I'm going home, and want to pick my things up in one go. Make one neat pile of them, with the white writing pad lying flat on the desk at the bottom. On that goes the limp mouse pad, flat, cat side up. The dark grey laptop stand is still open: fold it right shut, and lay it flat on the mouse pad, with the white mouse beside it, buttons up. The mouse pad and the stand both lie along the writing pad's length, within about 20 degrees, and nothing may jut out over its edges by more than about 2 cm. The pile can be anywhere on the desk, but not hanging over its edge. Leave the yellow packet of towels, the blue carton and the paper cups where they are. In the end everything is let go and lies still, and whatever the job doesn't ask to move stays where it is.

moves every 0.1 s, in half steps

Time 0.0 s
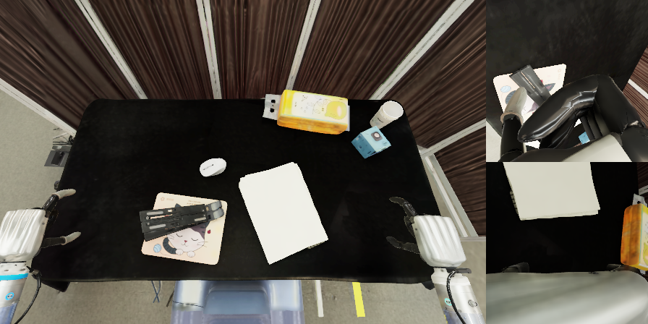C568 R601642263457580543497452588098e616568186 L391638267544579542497454589101e377565190

L527500498495508506482
L553500496490516509482
L575498493489524512474
L581498492488524514483
L586498492486526515475
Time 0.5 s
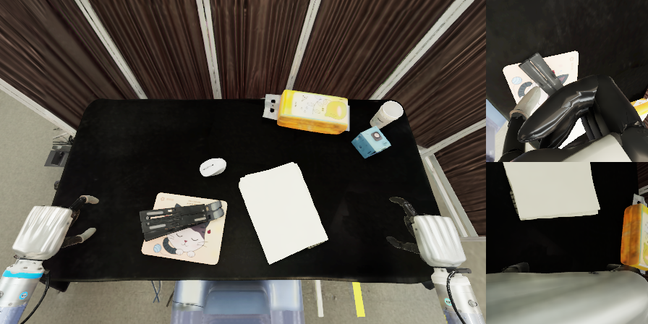C568 R601642263457580543497452588098e616568186 L406638266541587529516462591060e378559194

L586498494485526513483
L584498493485526513475
L584500493485526513484
L582502494486524515477
L582502494486524515484
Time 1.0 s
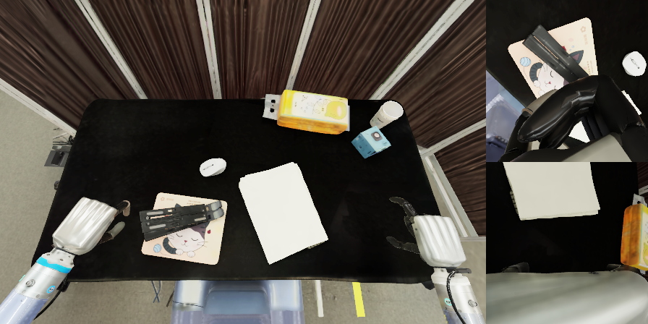C568 R601642263457580543497452588098e616568186 L427638264533594509541478589013e380552203

L573520498485520513487
L564536505488514514500
L552548505489508512500
L544550507490504507500
L521530506493500504500
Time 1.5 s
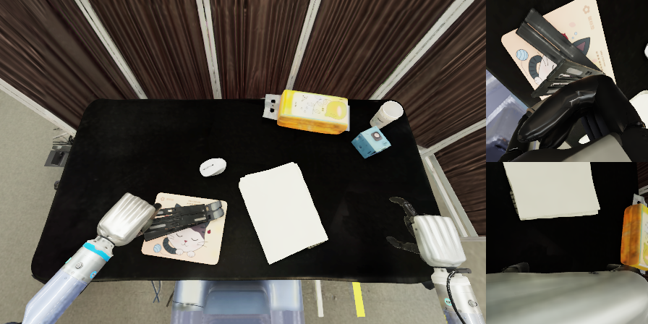C568 R601642263457580543497452588098e616568186 L440647265522598497551491586000e384555213

L509510501
hold
hold
hold
L488512495
L476530491500498500500
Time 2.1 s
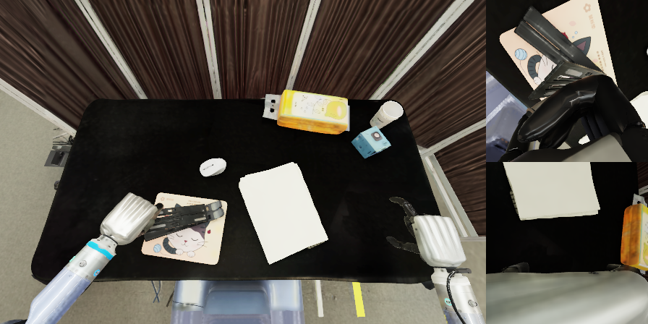C568 R601642263457580543497452588098e616568186 L439649265522597497550491586000e384558213

L460552485499490503500
L459560481498486501500
L470546484498490501500
L475546487498484501500
L472558490497474503500
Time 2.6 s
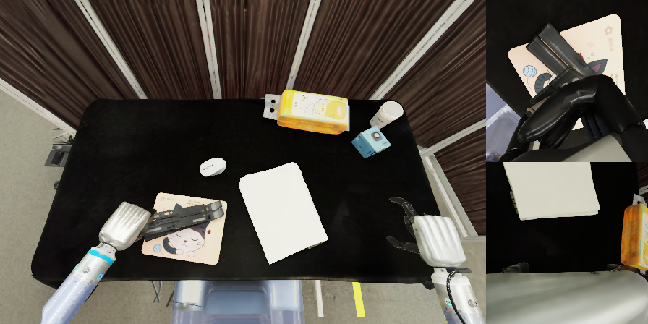C568 R601642263457580543497452588098e616568186 L431661262521598500539492592000e382569209

L471570486495466504500
L477560488496468501500
L489540491496478499500
L492534494496484501500
L492536496498486501500
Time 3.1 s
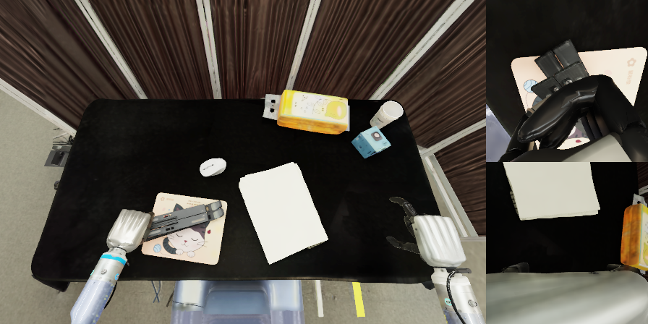C568 R601642263457580543497452588098e616568186 L426673261518598501520495598000e385584206

L492536494498486501500
L494526495498490501500
L497524497498492501500
L497522497498494501500
L497522497498494501500
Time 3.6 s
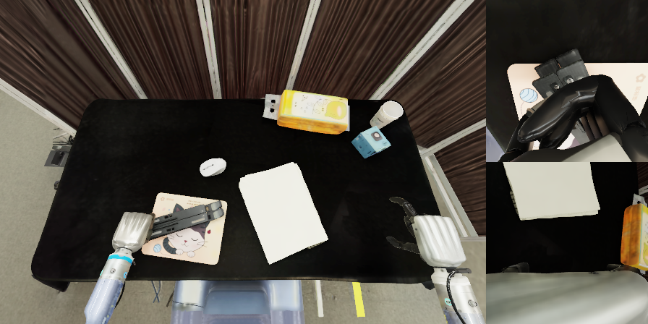C568 R601642263457580543497452588098e616568186 L425679260518598502512496599000e388591205

L497522497
L497522497500494500500
L497520497
L499514496
L499508498
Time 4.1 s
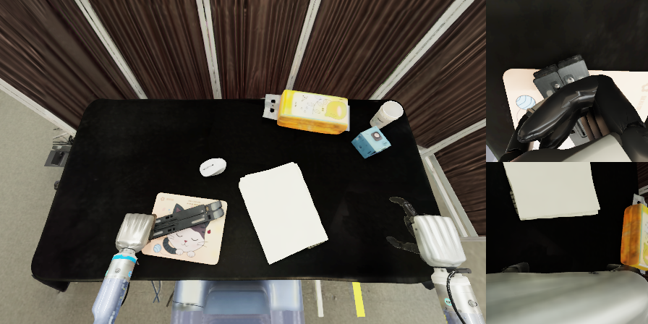C568 R601642263457580543497452588098e616568186 L425683260518598503509496599000e389594204

L499508498
L499508498
L501506497
L501506497
L501508497
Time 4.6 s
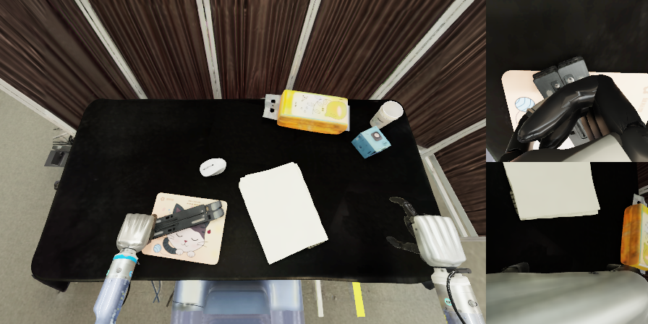C568 R601642263457580543497452588098e616568186 L425684260518598503509496599000e390595204

L501506497
L501504497
L501504496
L501504496
L501504496
L501506496
L501506496
L500500500
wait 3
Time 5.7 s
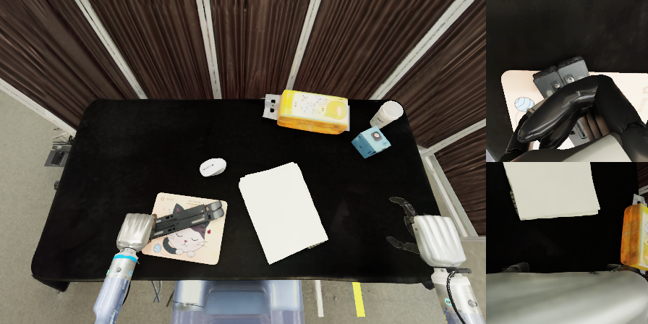C568 R601642263457580543497452588098e616568186 L425684260518598502509496599000e390595204

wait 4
L509480503502500499514
L520460504502500499513
L540462515502488499527
L553476521500476500522
L574490521497470497532
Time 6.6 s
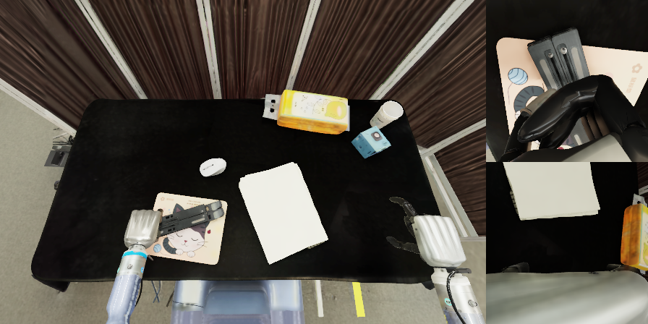C568 R601642263457580543497452588098e616568186 L434678263516599503500497600029e396600207

L574492523497468497523
L574494521499466496532
L572494522499466498523
L567496519497470499528
L562496516497474497520
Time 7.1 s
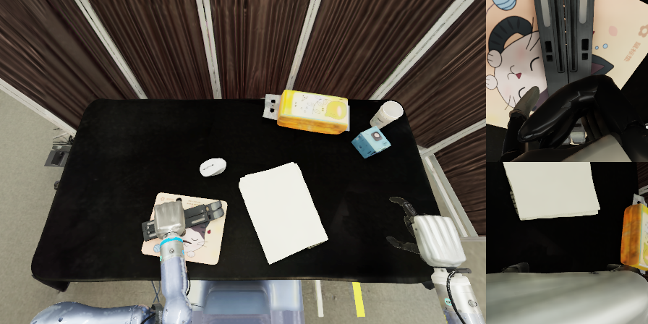C568 R601642263457580543497452588098e616568186 L451677268516599505474499596073e419614213

L532496509499484498511e556506526
L511498503e519494521
L494498500
L496498499
L496498501
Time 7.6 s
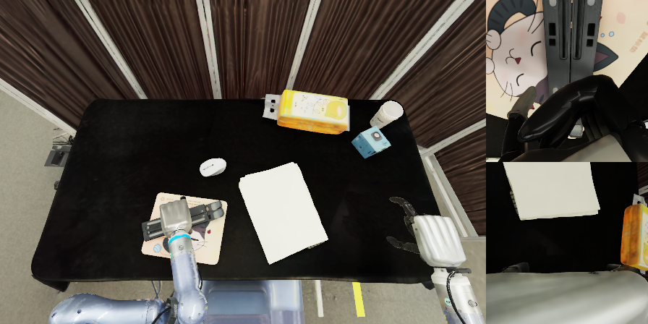C568 R601642263457580543497452588098e616569186 L454677269516599505469500595077e425615215

hold
hold
R470508499499490496500 L498516501
R441514497498480492500 L498534501
R407522497496470489492 L499536498
R396526497495466485492 L501526497e505492517
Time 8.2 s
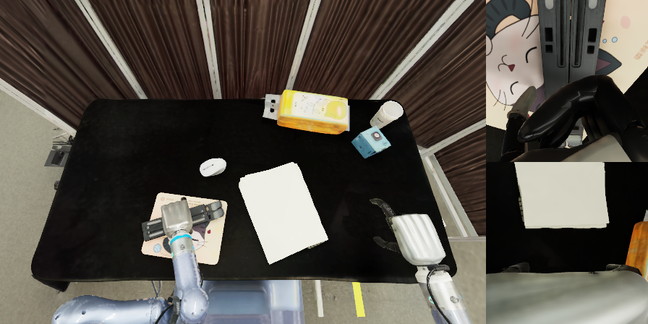C568 R589645263458584535481454587095e615570189 L454682269517598506469499595077e426616215

R386528496494464487492 L502514499500502500482e506486525
R388528495494464487500 L497506499499504503482
R387530493494464487493 L498500501501502502473
R387530493493464485500 L500500500500500500482
R387528493493464485494 L502502499500500500491e506488519
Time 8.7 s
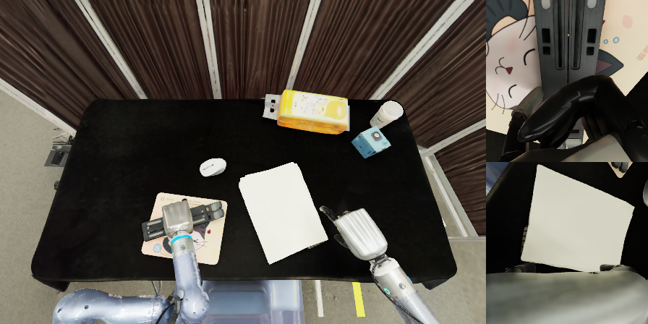C568 R561653262462591518449463577082e612572199 L454683269516598506470499595059e426614218

R387528493494464487500 L502502499500500500491e507486523
R387528493494464487493 L498482501498502501491
R389528494493464485495 L496462501
R390528496493464485494 L479444513502502499490
R389528494493464485500 L467440521503508501490
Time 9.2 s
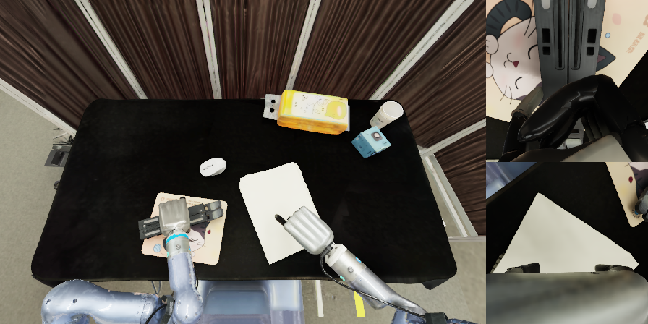C568 R533660261472596503422475558070e605575214 L453676270517598505473500596059e421608222

R387528493493464485494 L438454536503522501490e412424534
R388526495493464485500 L417470544500534500490e381396522
R389528494493464485493 L403480545499540504490
R389528494495464485500 L407480545501540502490
R389528494495464485494 L414480546500538500490
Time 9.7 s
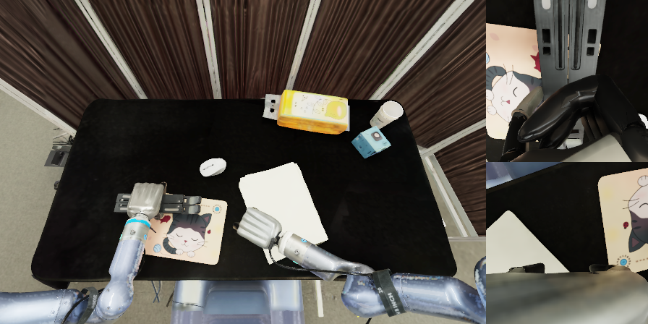C568 R505667260486599491405490531057e589576231 L433668281518598500504499600059e396585223

R389526494495464485500 L414480546499538503490
R400530495495466485495 L428484537499532503490
R410534494496468487500 L442486529499524503490
R440542496500480492500 L471492515500512500490
R463548497503492495500 L488494508
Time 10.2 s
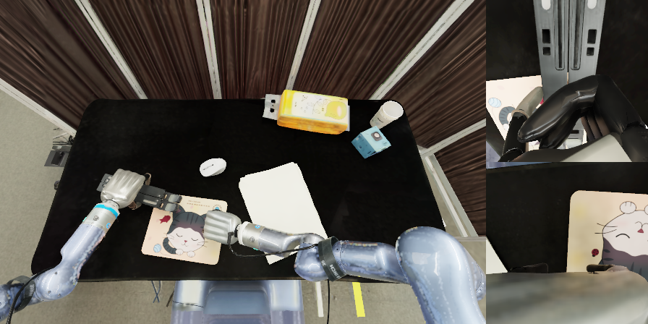C568 R484675259498599487400500509050e568579241 L420666287516599496526500597059e387569217

R482552495 L502496506
R484550497 L500496506
R491530499 L500496506
R495510497 L500496506
R498498501 L498496507
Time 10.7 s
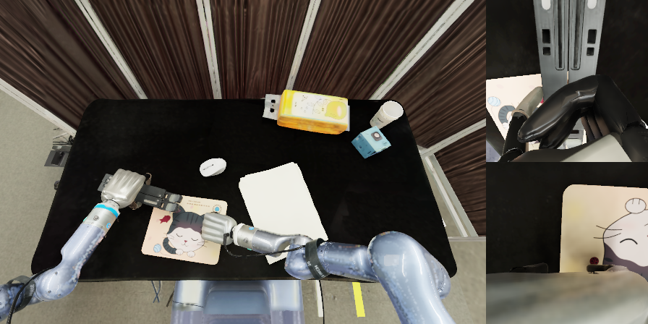C568 R482683259499599486400501509050e564585240 L420666287517599496525499597059e387569217

L497496505
hold
hold
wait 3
R500504500
hold
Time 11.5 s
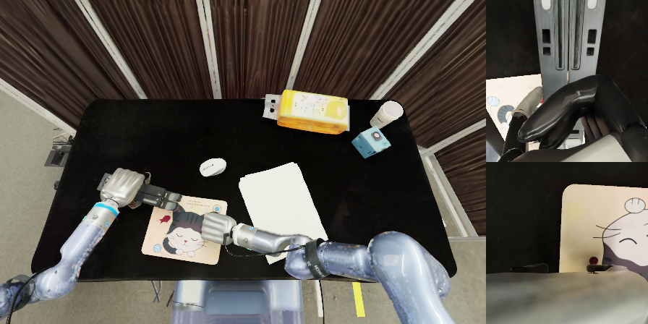C568 R482683259499599487400500509050e564585240 L420665288517598496525499597059e387569218

hold
hold
R501514496
R501516496
R501514496
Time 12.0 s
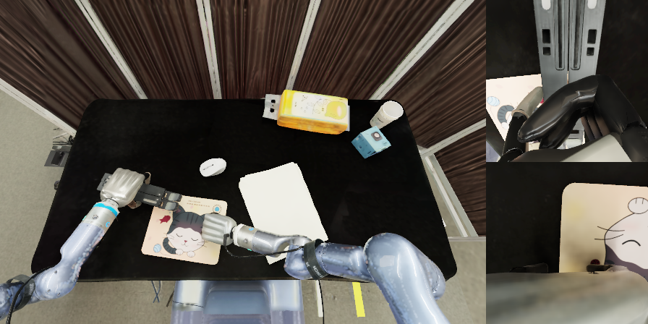C568 R481685259499599487400500509049e563587239 L420665288517598496525499597059e387569218

R499508498
R503508497
R503506497
R505506496
R505506496
R505506496
R505506496
R505506496
R505506496
R500500500500500500500
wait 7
R500502500500500500484
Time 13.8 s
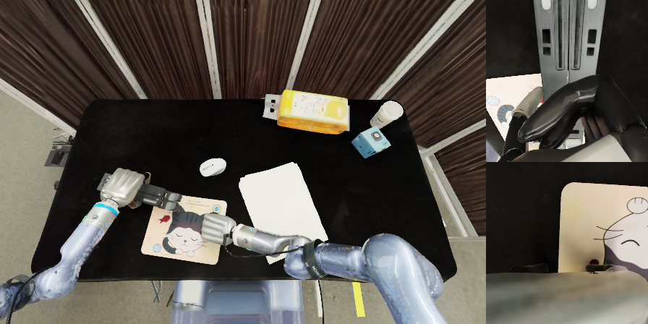C568 R481685259498599487400499509045e563587239 L420665288517598496525499597059e387569218

R502504499499500498484
R502506499497500499479
R500504500498500501487
R501506502502500499480
R498506501501500502486
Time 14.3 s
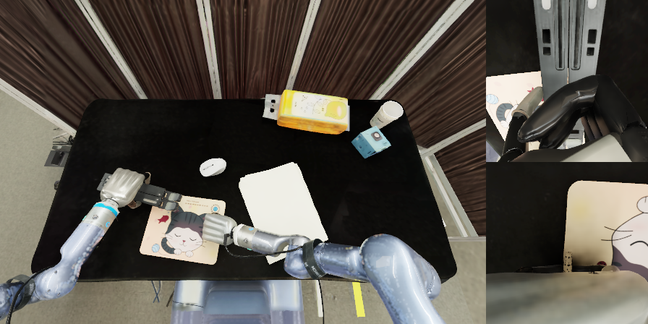C568 R482687259499599486400500509007e562587239 L420665288517598496525499597059e387569218

R496502501
hold
R501476502
R504452501
R508428506
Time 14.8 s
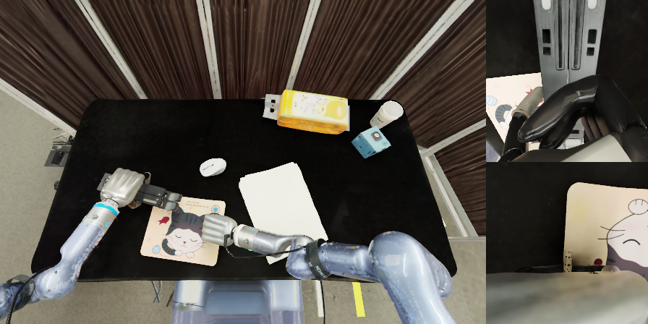C568 R482681258499599486400500508007e565583240 L420665288517598496525499597059e387569218

R513420509
R520412511
R523406512
R521414514
R519426513
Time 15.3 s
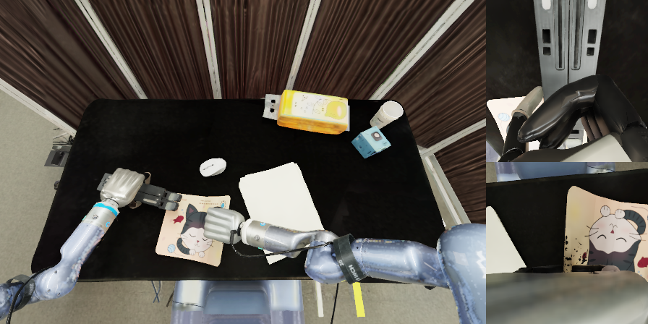C568 R488661260499599485400500509007e573567242 L420665288517598496525499597059e387569218

R511460507
R502484506
R496496501
R496496501
R496496501
R496496501
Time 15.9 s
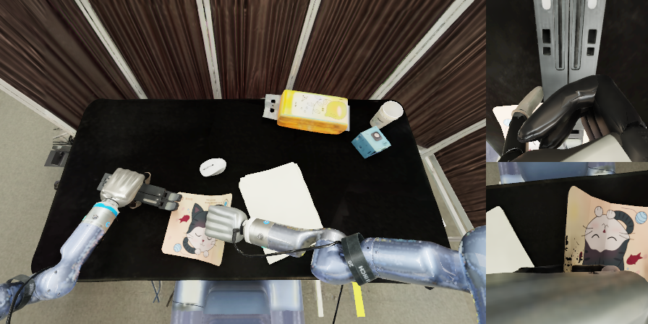C568 R489658260499599486400500509007e575563241 L420665288517598496525499597059e387569218

R496496501
hold
hold
hold
hold
R511476507502502499499
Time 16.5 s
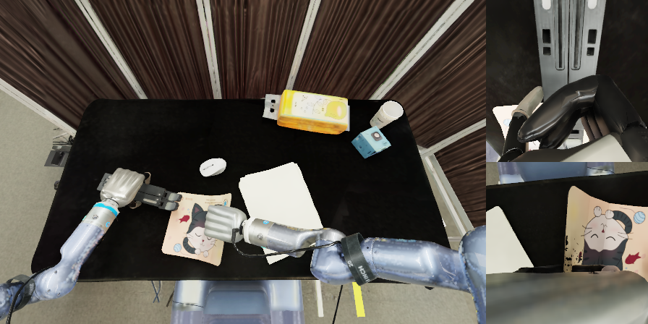C568 R489657260498599486400500509007e575561241 L420665288517598496525499597059e387569218

R521454512502506499499
R532430522500510500499
R536420522497512499499
R541414531501510497499
R544418533502510499499
